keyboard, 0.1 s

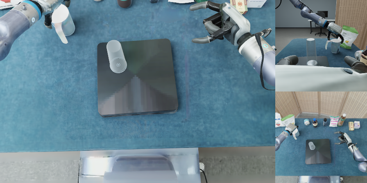R 155 483 324, -100 0 1, 1 0 100, 89, tips -27 77 125, -45 156 130, -35 75 73, -49 70 65, -64 71 56. L -278 604 439, 0 100 0, 50 0 87, 89, tips 14 75 133, 28 154 141, 37 67 97, 46 70 74, 63 69 66. Camera 700, 0 97 26, 100 0 0

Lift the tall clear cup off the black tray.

R> z7 L> d5 r11 s5 e1 x2
